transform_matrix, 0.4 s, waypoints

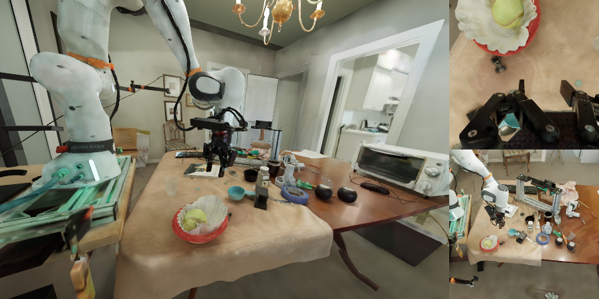R 383 -233 123, -18 -6 -98, -38 92 1, 58. Camera 188 -659 323, 46 86 -24, 89 -46 6
matrix: -0.906 -0.383 -0.179 0.383 -0.378 0.924 -0.063 -0.233 0.189 0.011 -0.982 0.123; gripper: 0.058

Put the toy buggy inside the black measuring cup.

matrix: -0.895 -0.416 -0.161 0.402 -0.409 0.909 -0.076 -0.310 0.178 -0.002 -0.984 0.073; gripper: 0.059
